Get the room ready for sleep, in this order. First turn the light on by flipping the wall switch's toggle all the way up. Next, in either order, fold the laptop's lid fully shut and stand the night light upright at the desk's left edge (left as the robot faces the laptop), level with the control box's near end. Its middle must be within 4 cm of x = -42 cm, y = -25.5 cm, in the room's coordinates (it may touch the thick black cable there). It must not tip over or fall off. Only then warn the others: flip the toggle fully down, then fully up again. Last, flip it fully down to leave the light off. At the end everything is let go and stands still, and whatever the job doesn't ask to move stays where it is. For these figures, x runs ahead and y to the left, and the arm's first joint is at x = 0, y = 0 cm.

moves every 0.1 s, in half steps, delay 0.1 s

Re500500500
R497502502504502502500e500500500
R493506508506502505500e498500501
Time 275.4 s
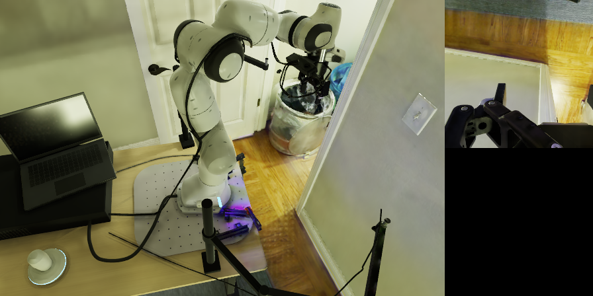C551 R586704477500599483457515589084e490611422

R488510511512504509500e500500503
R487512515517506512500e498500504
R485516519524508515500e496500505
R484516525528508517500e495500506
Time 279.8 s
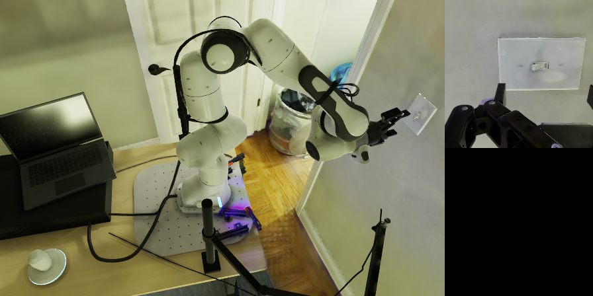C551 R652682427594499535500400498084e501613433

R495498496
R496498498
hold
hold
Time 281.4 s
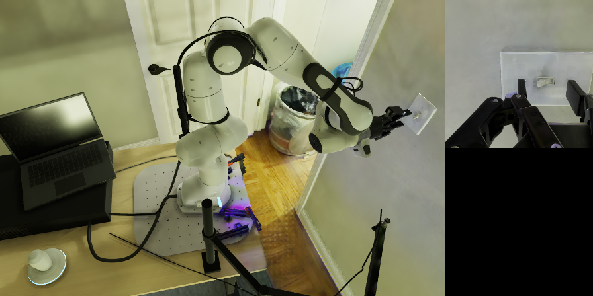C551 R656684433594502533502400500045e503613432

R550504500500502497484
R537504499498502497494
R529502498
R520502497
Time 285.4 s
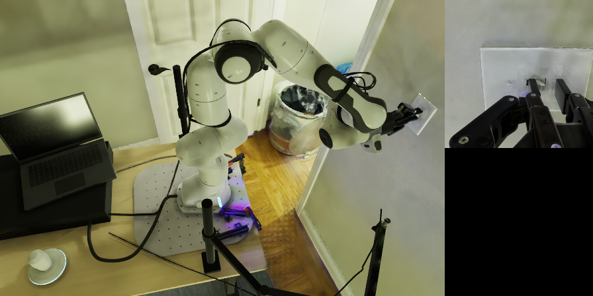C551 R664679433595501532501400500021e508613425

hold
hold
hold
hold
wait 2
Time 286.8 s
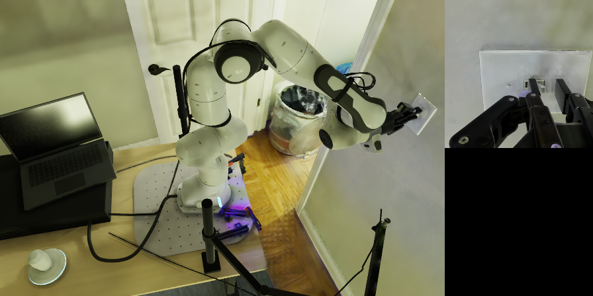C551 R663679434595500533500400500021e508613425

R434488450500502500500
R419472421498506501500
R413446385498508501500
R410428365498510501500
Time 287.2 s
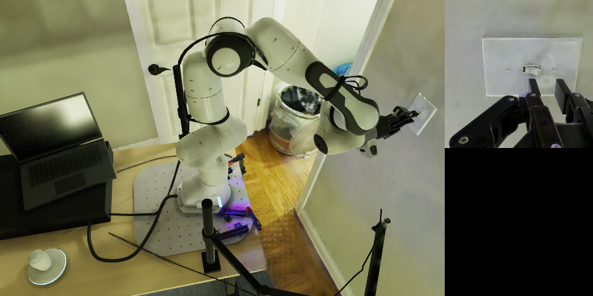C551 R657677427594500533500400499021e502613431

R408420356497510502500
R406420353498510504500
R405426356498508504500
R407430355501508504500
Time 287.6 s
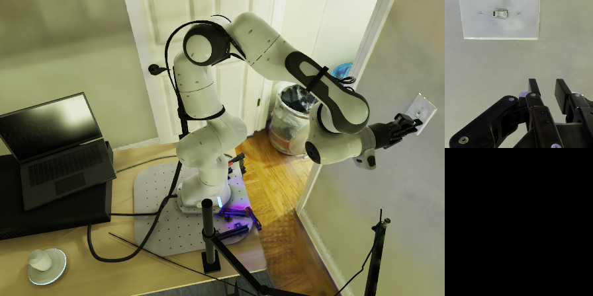C551 R645665405596501529500400501021e492615441

R406436353499508506500
R406440350499508506500
R403442353499506506500
R400444352500506507500
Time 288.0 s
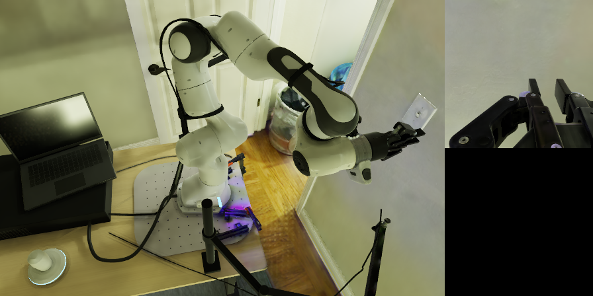C551 R633654387596502527502400501021e486616444

R395448356499506508500
R393448356499506508500
R388450359499506508500
R385452362499504508500
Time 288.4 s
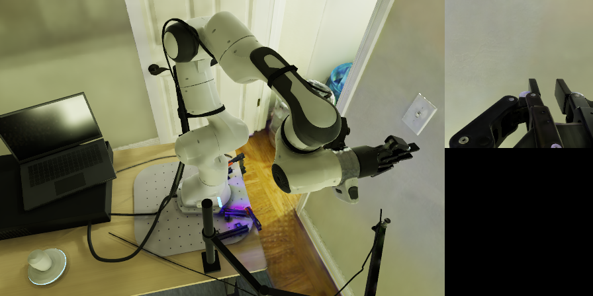C551 R617645367596505526505400501021e485617445

R375458366497502512500
R371464367497502515500
R365474372494500522500
R360480373493498528500
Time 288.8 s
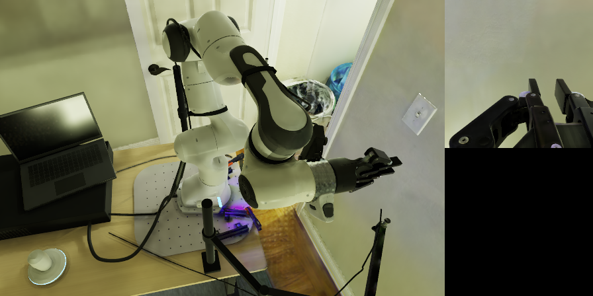C551 R597638350596511525510401503021e486616443

R355486379493494533500
R350490383491494537500
R344496388489492541500
R340500393487492545500
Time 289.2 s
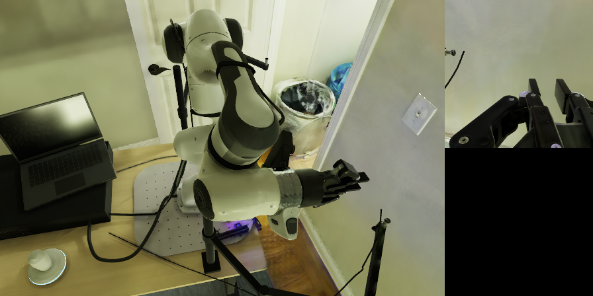C551 R570634336592529526528404508021e487613435

R335504399485490547500
R333506406485490547500
R329510414484490545500
R325514419484490542500
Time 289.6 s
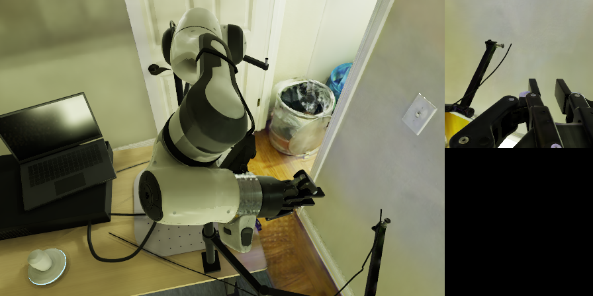C551 R547634329583549527547413514021e488612427

R321518427483490538500
R321522433484490532500
R318526443485490527500
R318528450487490522500
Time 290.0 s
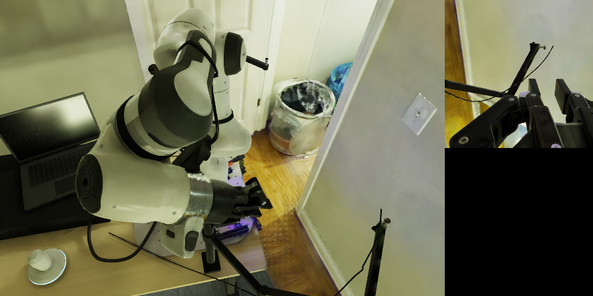C551 R521636323570567525564426520021e488611419

R318532460489492518500
R319534467489494516500
R319536477491496514500
R318538485490496513500
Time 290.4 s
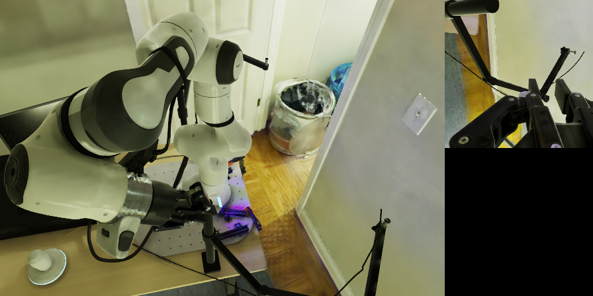C551 R493640321562575522572434522021e486611412

R320540494491498512500
R320542501491498512500
R323544512492498513500
R325546521492496513500
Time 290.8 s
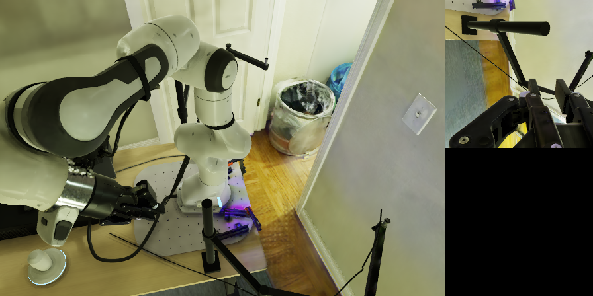C551 R463645326557580518578441521021e482611408

R327548531492496513500
R329548537492496513500
R331550546492496516500
R332552550491496517500
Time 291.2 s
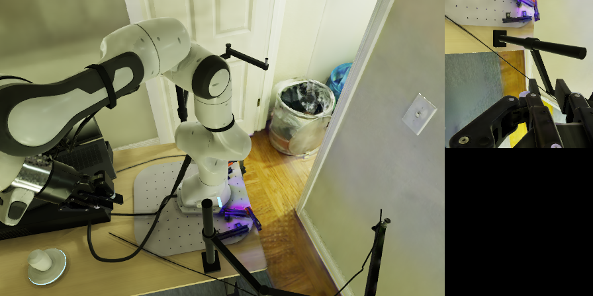C551 R438651335552584515582446519021e479612406

R335552558490494520500
R338552565489494521500
R343552574490494523500
R347554584490494523500
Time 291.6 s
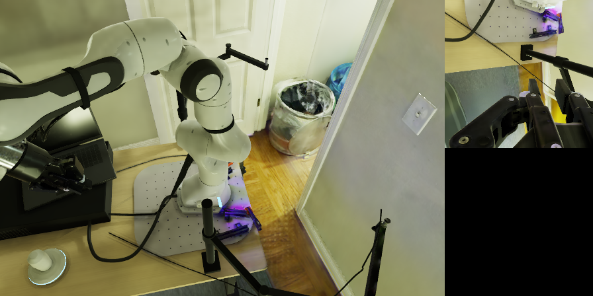C551 R415656349545588512587453518021e477612407

R353556591490494523500
R358558598490492523500
R364558606491492524500
R370556609491492524500
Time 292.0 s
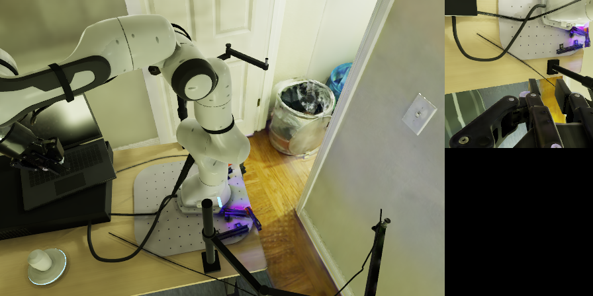C551 R395662367536593508592463516021e475613409

R375554613492492526500
R378552618491490527500
R381550621491490527500
R385548623491490527500
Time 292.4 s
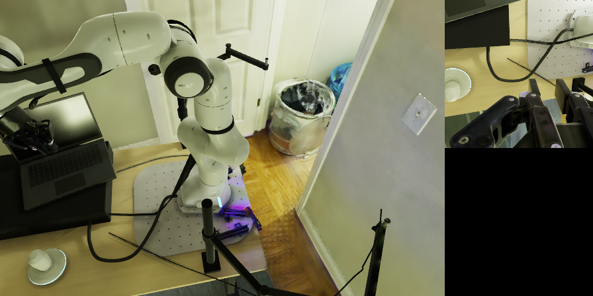C551 R378669388525597506595474515021e474613413

R388546623492490529500
R389544622493490528500
R396542612495490526500
R401540601498490524500
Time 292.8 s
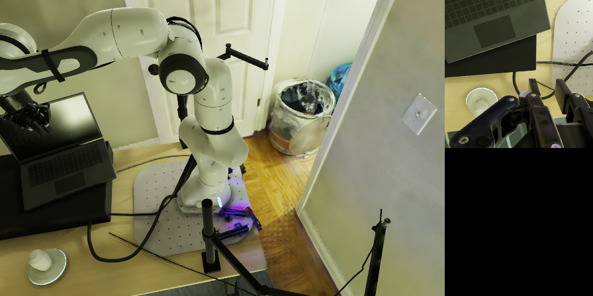C551 R364674410514599501598486514021e473613416

R409536579499490521500
R416532561497490520500
R426526541498488517500
R435522530498488514500
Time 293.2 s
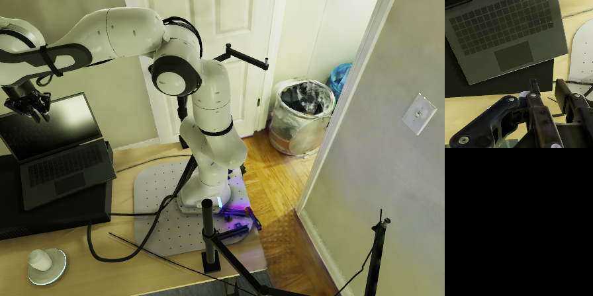C551 R355678425505600500599495514021e471613416

R448516512500488510500
R456512498502490509500
R462506489500490507500
R463504488500490507500
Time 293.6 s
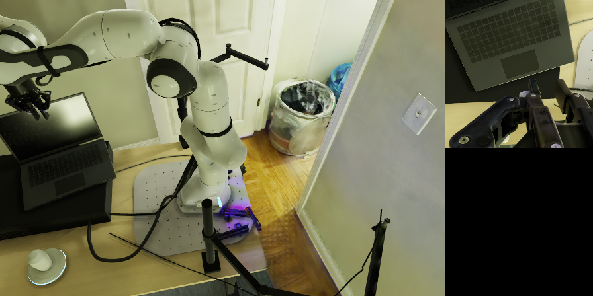C551 R352680429503600500599497514021e469614415

R465502487500490507500
R465502487500490507500
R470502490500490507500
R478502494501494504500
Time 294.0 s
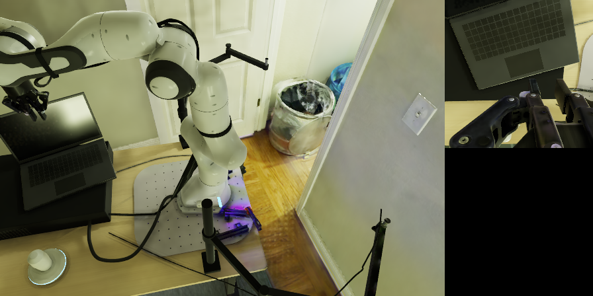C551 R350680428501600500599499517021e469614414

R489502498
hold
hold
R504498499
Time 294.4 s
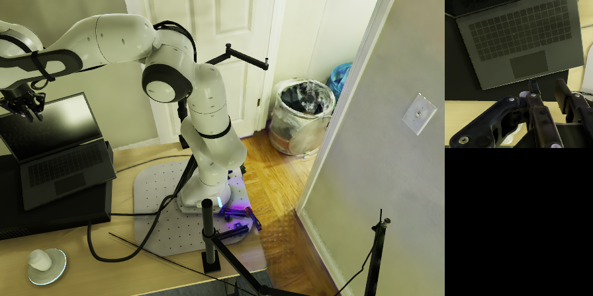C551 R347680428500600501598500519021e467615413

R503498498
R503498498
R505498496
R503498498
R503498498
R504498499
R504498499
R493502518504500502500
R482506539508500504500
R463512576518500507500
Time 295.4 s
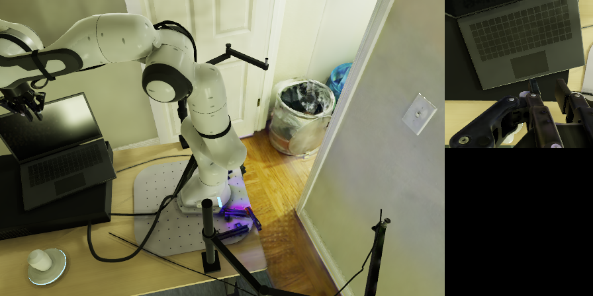C551 R347680428499600501598501519021e467615413

R445518610526500511500
R431524638534500512500
R424528654540500513500
R419526657543498510500
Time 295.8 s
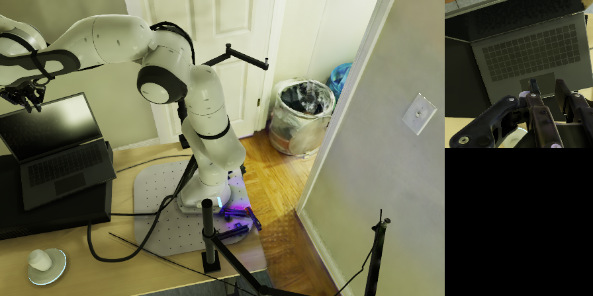C551 R340681442492599507598507518021e464616412

R417524659546498510500e407550440
R420526649544500509500e404554440
R421528638543500510500
R435542602535500506500
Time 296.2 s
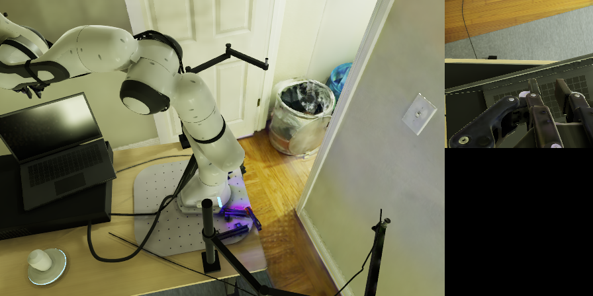C551 R331685464484596524598511519021e455620408

R447554576527498502500
R465570547518498501500e438548454
R476582528512498499500e448546454
R491578504509498498500
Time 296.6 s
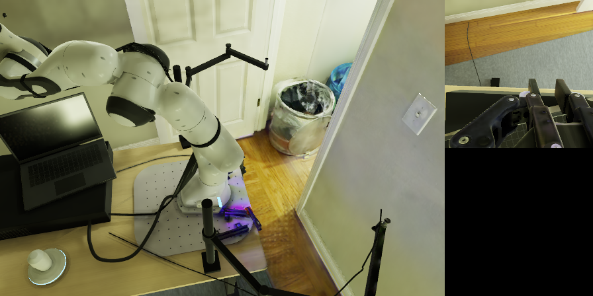C551 R324693474482593533597512520021e446626404

R503568488509498498500
R517540462506498498500
R528518444
R535502431499500498500e541482458
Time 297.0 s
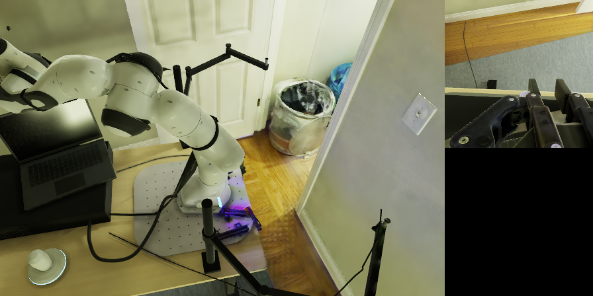C551 R324703473483592535597511520021e443629400

R542496423496500498500e552474466
R555500400486500495500
R565504378478502491500
R578518358469502486500
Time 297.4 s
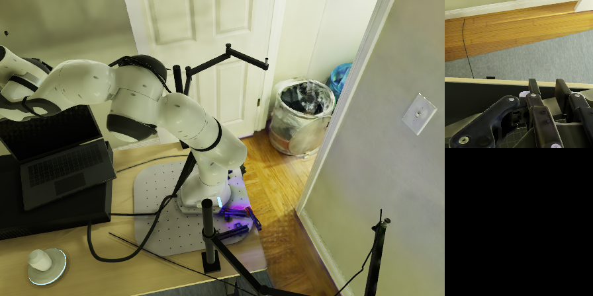C551 R327703465483592536597510522021e447627394

R586530346465502484500
R589548349464502482500
R588562355464502482500
R587580366464502482500
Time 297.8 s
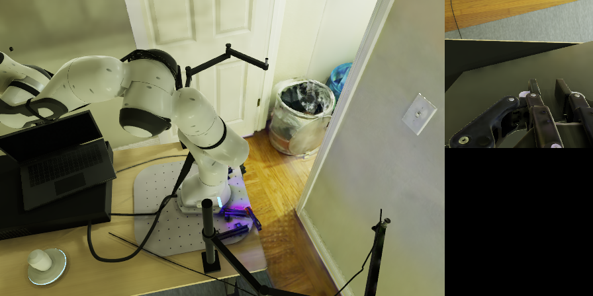C551 R337707443490597521598506520021e456622394

R583592374462502483500
R578606385468502484500
R573612394473502488500
R563616412482502493500
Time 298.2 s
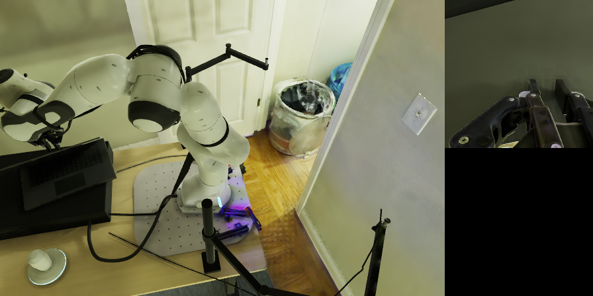C551 R347721426498600506598501520021e460620395

R553616424492502499500
R540604444
R533592460
R520576477
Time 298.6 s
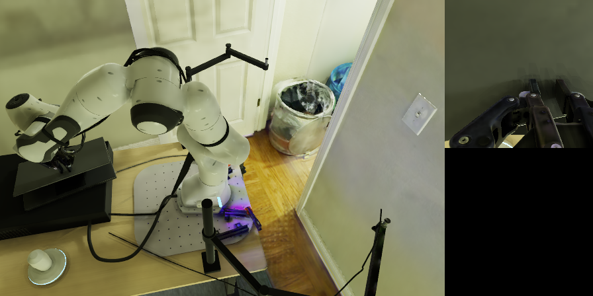C551 R354738414501600500598500520021e460620393

R514566489
R507554500
R502544506
R500534510
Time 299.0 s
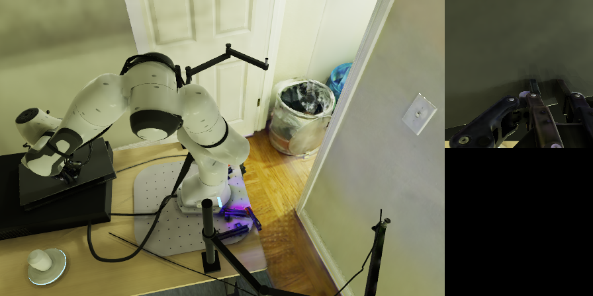C551 R357747410500600499598500519021e459622390

R498526511
R498522511
R498520511
R498520511
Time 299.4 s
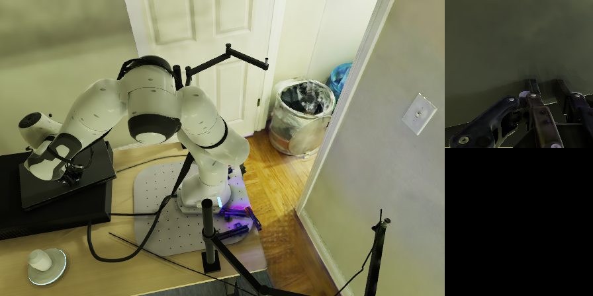C551 R358750409500600499598500518021e457623389

R497520512
R498516514
R498514514
R498512514
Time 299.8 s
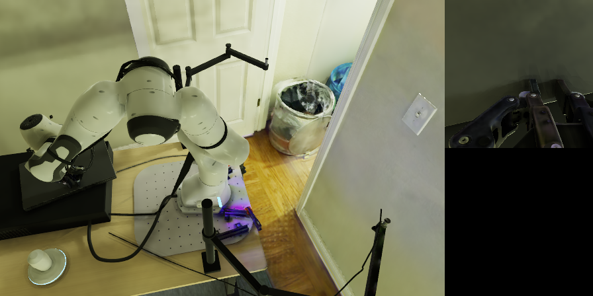C551 R358752409500600499598500518021e457624388

R498512514
R498512514
R498512514
R498512514
R500512513
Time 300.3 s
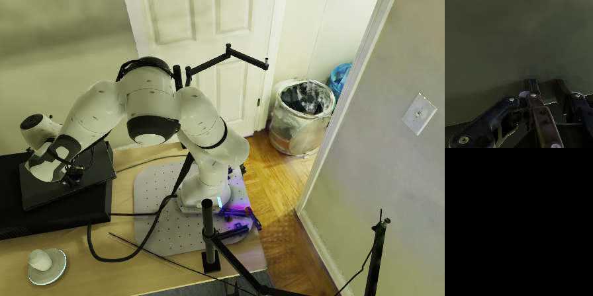C551 R358752409500600499598501519021e456624388

R501512512
R503512510
R503512510
R504512509
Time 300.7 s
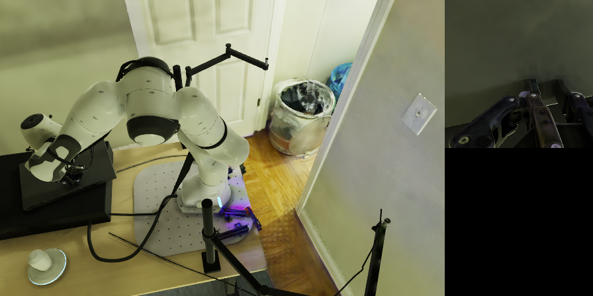C551 R357752410499600499598501519021e456624388

R504512509
R504512509
R504512509
R504512509
R504512509
R502490499503500498511
R500470487503500498511
R497446467503500498526
R494420446502500499518
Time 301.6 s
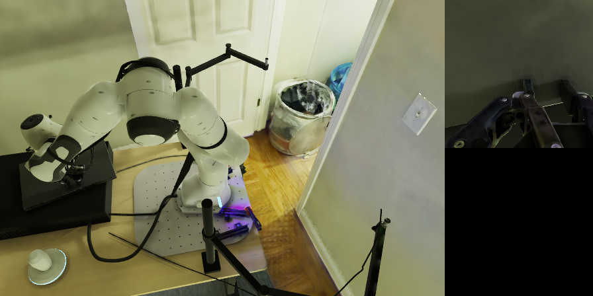C551 R357752410499600500598501520032e457624388

R490414407500502497524
R485416375498504497515
R486432353498504497513
R484448344499504496506
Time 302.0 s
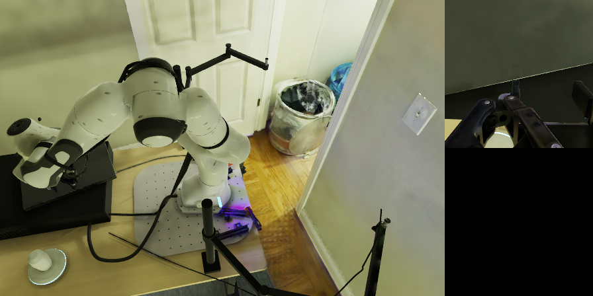C551 R354744397498600501598502521058e460623385

R483462342499504496510
R478470343502506496505
R474474344504506495510
R470476342505506496506
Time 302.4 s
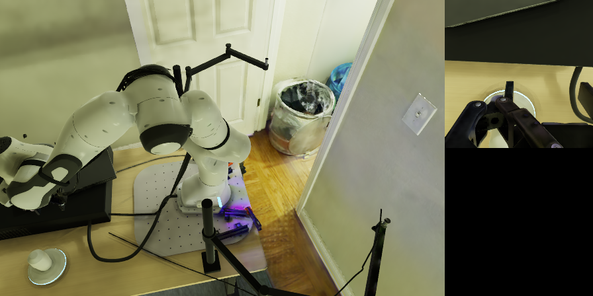C551 R352741373498600498598502521069e461625380

R469478350505506496509
R471478359505506496505
R473478379505506496507
R476478395503506498500
